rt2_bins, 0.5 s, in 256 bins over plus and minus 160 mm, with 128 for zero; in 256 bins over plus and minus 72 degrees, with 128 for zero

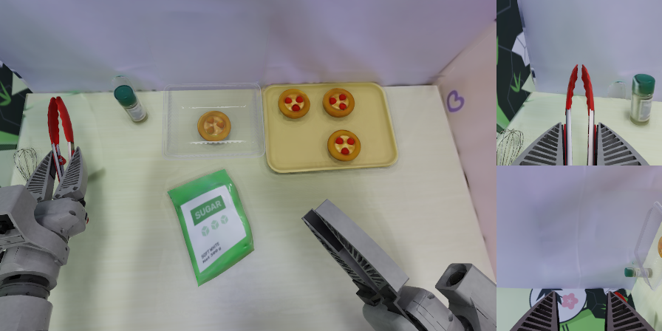R 403 -56 265, 79 61 0, 0 0 -100, 53. L 561 349 86, 89 11 -45, 13 -99 0, 36. Camera 361 58 625, 30 -7 -95, -6 -100 6

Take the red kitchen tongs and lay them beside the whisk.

0 128 128 128 128 128 128 139 135 131 104 128 128 128 255
